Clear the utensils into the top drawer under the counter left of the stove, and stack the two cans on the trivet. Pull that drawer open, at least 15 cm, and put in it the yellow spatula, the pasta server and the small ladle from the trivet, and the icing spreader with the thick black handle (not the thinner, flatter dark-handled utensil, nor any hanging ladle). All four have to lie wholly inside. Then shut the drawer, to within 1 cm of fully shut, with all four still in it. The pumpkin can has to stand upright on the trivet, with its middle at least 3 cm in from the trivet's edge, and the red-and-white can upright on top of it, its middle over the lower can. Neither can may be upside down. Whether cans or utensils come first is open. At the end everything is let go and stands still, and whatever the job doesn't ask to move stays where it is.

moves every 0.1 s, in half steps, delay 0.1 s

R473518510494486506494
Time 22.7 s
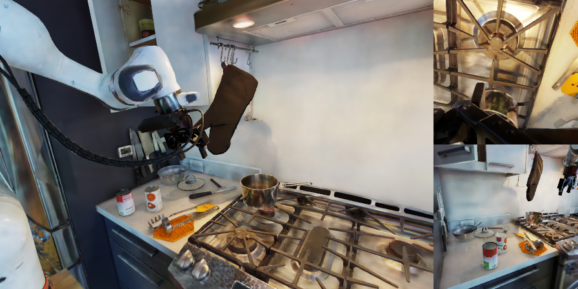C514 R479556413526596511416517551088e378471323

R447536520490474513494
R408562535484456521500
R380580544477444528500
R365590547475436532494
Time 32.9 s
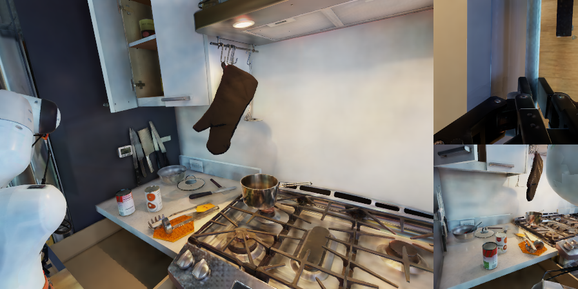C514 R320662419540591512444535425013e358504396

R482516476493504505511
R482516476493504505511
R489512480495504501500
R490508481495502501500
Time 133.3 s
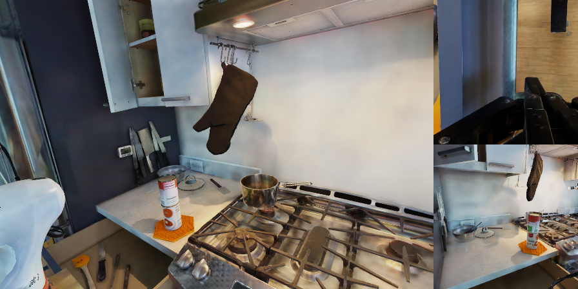C514 R315666413539591514443536426000e334503373

R550510574511498497500
R568510599513500494500
R585508618517500491500
R593508632519500488500
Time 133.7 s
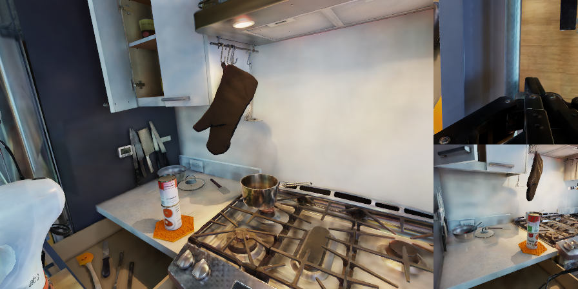C514 R320667419540590517444539426000e334504375

R597506636519500488500
R596506634519500488500
R592506629519500488500
R588506624518498489500
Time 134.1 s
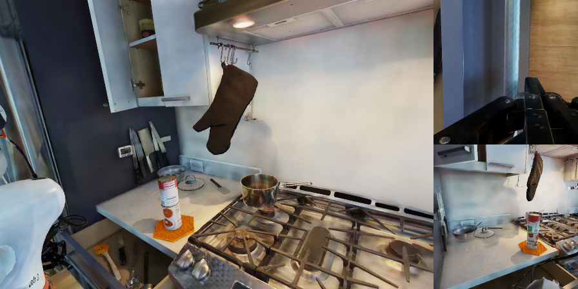C514 R332667436546586523447548430000e334507378

R585506620518498489500
R584506619518498489500
R585508620518498489500
R584508622519498488500
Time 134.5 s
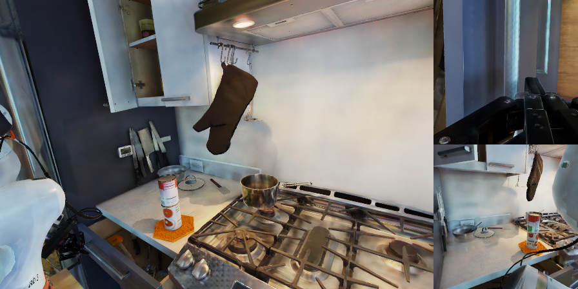C514 R344667451551581530450556434000e334512382

R584506619518498489500
R580506617518498489500
R568504603516498493500
R555502589513498494500
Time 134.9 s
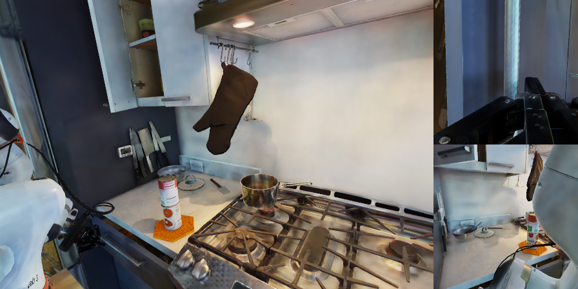C514 R355668465555576535453563438000e333518386

R542502572509496496500
R529502558505496499500
R520502546
R513502537
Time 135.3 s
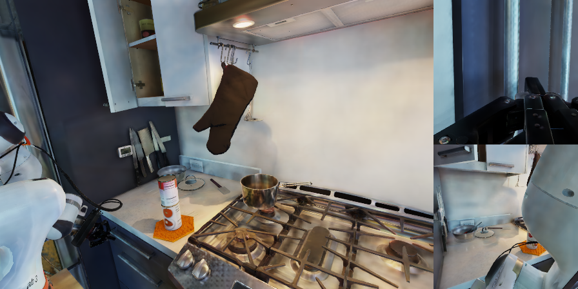C514 R362668473558573537454566441000e334522389

R509500528
R505500524
R504498521
R502498520
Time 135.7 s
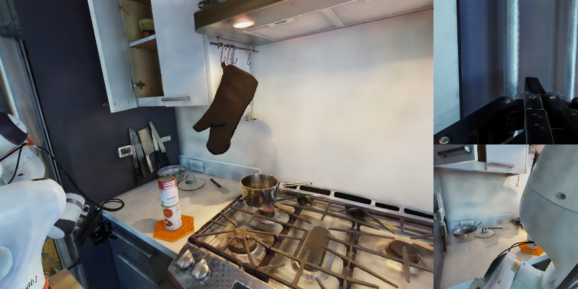C514 R363668475557573537454566441000e335523390

R502498520
R502498520
R503496518
R504494516
R504494514
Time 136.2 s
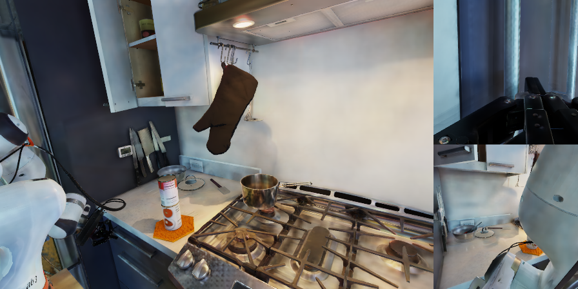C514 R363669476556574538454566440000e334524390

R501492510
R499492506
R496494502
R497494501
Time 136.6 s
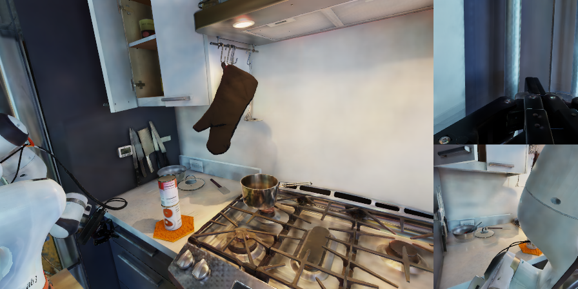C514 R364669477556573539455566440000e334524391

R497494501
R500494500
R500494500
R501496498
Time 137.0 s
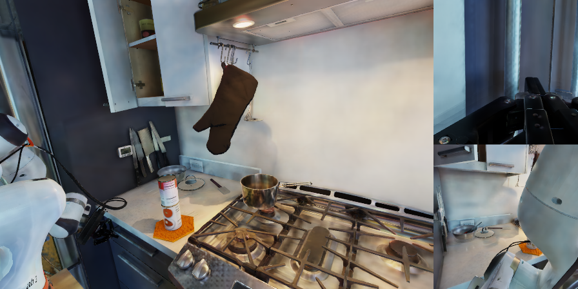C514 R363668477556573539455566440000e334524390

R503496499
R486482485
R470470471
R453454450501502498514
R441444427500504500506
R436442394500506500540
R435448368496508502540
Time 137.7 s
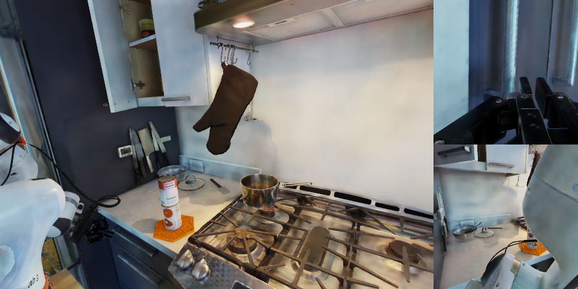C514 R356663476556571542458568440011e332520386

R446464361495508504540
R459478363494508503540
R478492390493510505540
R494502418493510505540
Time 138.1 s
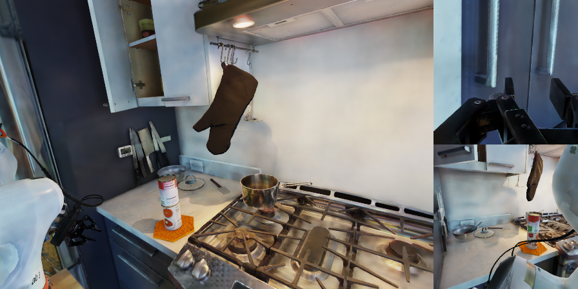C514 R347656464556570544459569441044e330512377

R503506439493510505539
R506510450494510506529
R504510454495510504520
R501512454495510504510
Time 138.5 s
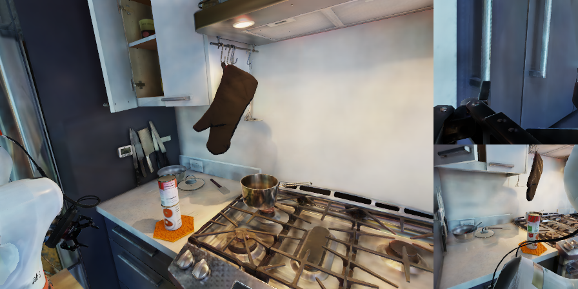C514 R346655461556571543459569441083e330510376

R500510461495508504500
R498506471495506504500
R499502486
R500498496
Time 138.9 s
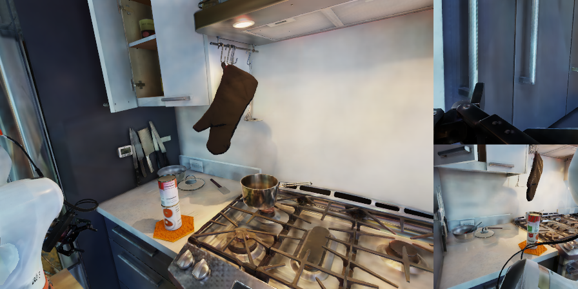C514 R346657456556572540455567441088e331509375

hold
hold
hold
hold
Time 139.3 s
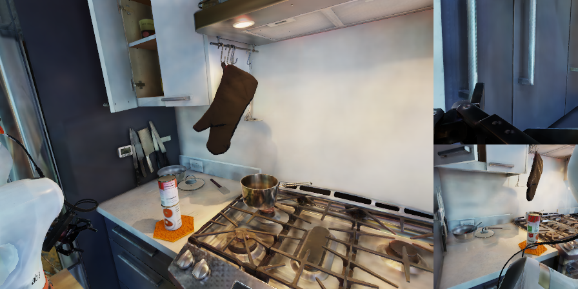C514 R347656455556573539454566441088e332508376

hold
hold
hold
hold
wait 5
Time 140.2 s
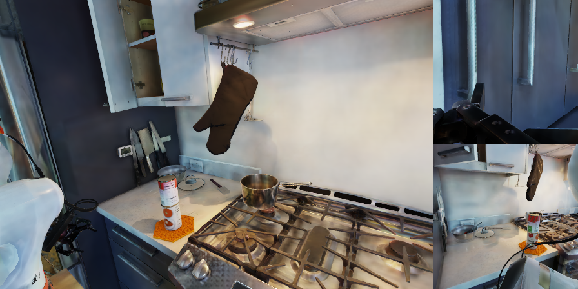C514 R347656455556573539455566441088e332508376

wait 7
R498500503
R498500503
hold
hold
hold
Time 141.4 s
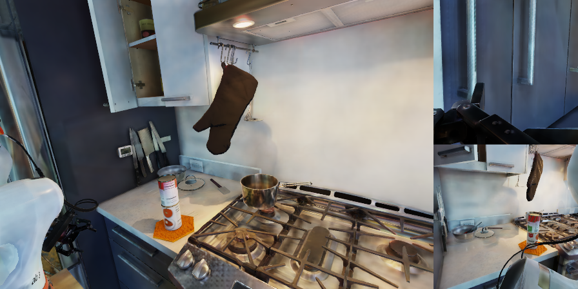C514 R346657455556573539455566441088e332508376

done
